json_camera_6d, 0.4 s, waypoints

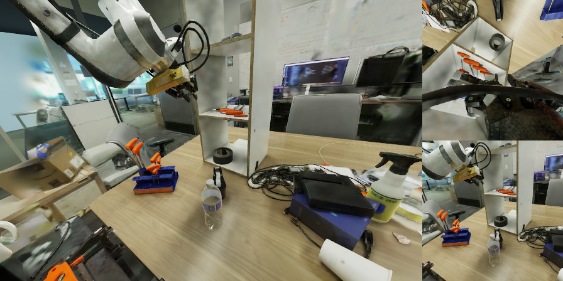R -83 -182 576, 41 40 82, -91 23 35, 30. Camera 487, -8 -91 -41
{"arm": {"position": [-0.083, -0.182, 0.576], "rotation": [0.049, 0.886, -0.461, -0.910, 0.230, 0.346], "gripper": 0.030}}

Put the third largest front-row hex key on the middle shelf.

{"arm": {"position": [-0.082, -0.184, 0.578], "rotation": [0.051, 0.888, -0.457, -0.909, 0.231, 0.346], "gripper": 0.030}}
